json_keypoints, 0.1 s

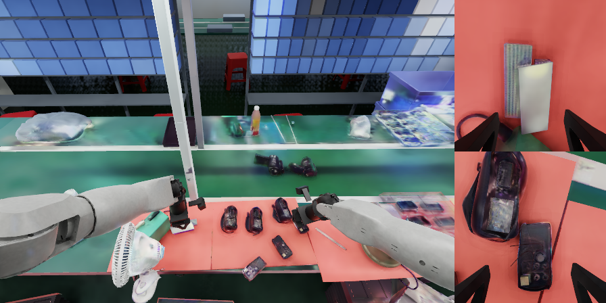R 672 -238 73, 39 13 -91, 31 -95 0, 75. L 659 249 56, 3 -4 -100, -97 -26 -1, 59. Base. Camera 156 58 868, 76 1 -66, 1 -100 0
{"right": {"points": [624.5, -254.2, 181.9, 656.9, -192.9, 73.0, 686.8, -283.2, 72.6]}, "left": {"points": [656.2, 253.4, 176.2, 621.3, 238.4, 55.8, 697.2, 258.7, 56.9]}, "base": [0.0, 0.0, 0.000]}

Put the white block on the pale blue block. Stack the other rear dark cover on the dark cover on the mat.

{"right": {"points": [624.2, -255.4, 181.5, 656.3, -193.9, 72.4, 686.5, -285.2, 72.2]}, "left": {"points": [651.1, 244.1, 164.6, 614.4, 226.9, 44.8, 691.3, 246.9, 44.8]}}
